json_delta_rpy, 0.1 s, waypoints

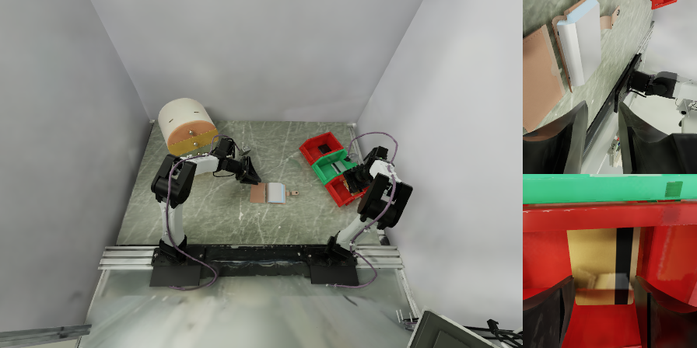R 298 -460 48, 31 3 -95, 41 -91 11, 53. L 312 -3 85, -3 -90 -44, 0 -44 90, 24. Camera -188 9 956, 52 -3 -85, -1 -100 3

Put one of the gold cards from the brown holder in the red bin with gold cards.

{"right": {"position": {"x": -2.6, "y": 3.2, "z": -18.1}, "rotation": {"roll": 0.2, "pitch": 0.9, "yaw": -0.2}, "grip": 0.52}, "left": {"position": {"x": 0.3, "y": 0.1, "z": -0.6}, "rotation": {"roll": 0.4, "pitch": -0.3, "yaw": 0.2}}}
